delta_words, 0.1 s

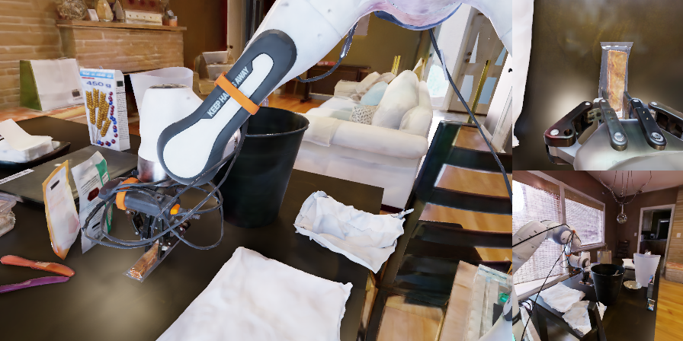R -195 433 535, -14 99 -6, -96 -12 27, 26. Camera 471, 2 41 91, 100 -4 0

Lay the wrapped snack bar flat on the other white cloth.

R right 98 up 42 near 55 tipaway 1 cw 1 tipleft 1 close 26
